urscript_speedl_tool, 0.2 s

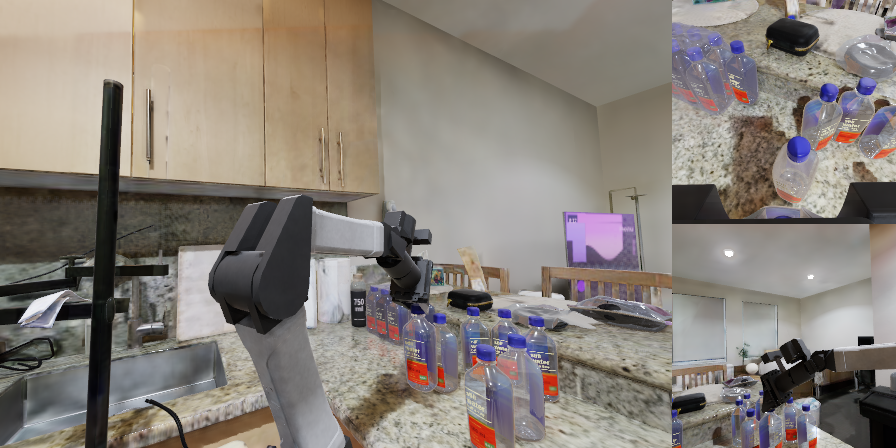R 185 166 630, 50 51 70, 82 -1 -58, 27. Camera 376, 0 -6 100, 100 3 0

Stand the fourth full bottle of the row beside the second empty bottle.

speedl(in_tool([-0.046, -0.032, 0.024, 0.02, 0.01, -0.01]), a=5)
rq_move(255)
